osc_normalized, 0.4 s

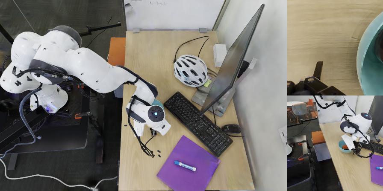R 579 -204 61, 0 19 -98, 1 98 19, 87. Camera 497 -539 1104, 4 45 -89, 100 -8 0

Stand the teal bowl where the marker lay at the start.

[-0.003, 0.003, 0.003, -0.008, 0.003, 0.001, -0.01]
